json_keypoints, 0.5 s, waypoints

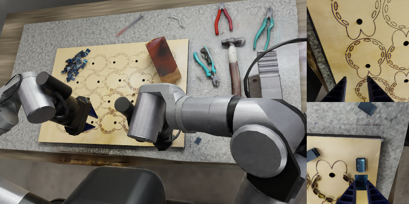R 270 -11 69, 0 1 -100, -100 -9 0, 16. L 301 241 108, 0 1 -100, 99 -17 0, 30. Camera 143 -203 870, 28 29 -92, 8 -96 -27
{"right": {"points": [269.5, -11.6, 189.0, 287.6, -9.2, 69.1, 251.7, -12.6, 69.0]}, "left": {"points": [300.4, 239.6, 227.8, 325.3, 236.3, 107.8, 276.1, 244.9, 107.8]}}

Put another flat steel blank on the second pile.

{"right": {"points": [268.3, -10.1, 188.4, 278.5, -8.4, 68.4, 258.5, -10.0, 68.4]}, "left": {"points": [300.5, 239.4, 227.8, 325.3, 236.0, 107.8, 276.2, 244.6, 107.8]}}
